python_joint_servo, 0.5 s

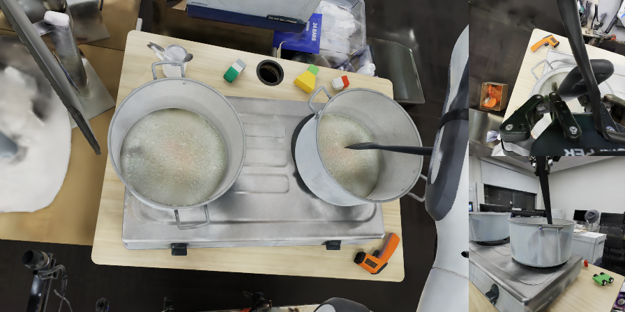R joints -30 16 0 -63 -17 68 -46, 448 -353 456, -32 -15 -94, -22 97 -8, 33. Camera 306 200 983, 24 -24 -94, -5 -97 23
arm.servo_j([-0.530, 0.287, -0.004, -1.094, -0.292, 1.192, -0.809])
arm.gripper.move(0.033)

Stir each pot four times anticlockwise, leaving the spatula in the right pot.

arm.servo_j([-0.595, 0.005, -0.023, -1.535, -0.099, 1.473, -0.664])
arm.gripper.move(0.000)
